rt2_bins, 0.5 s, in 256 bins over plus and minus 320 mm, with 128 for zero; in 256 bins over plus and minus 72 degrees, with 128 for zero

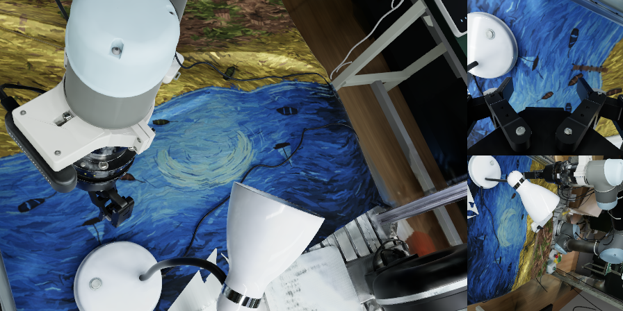R 600 -279 133, 0 3 -100, -93 -36 -1, 87. Camera 778 -401 758, -22 51 -83, 40 83 40

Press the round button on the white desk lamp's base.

0 154 128 113 128 128 128 0
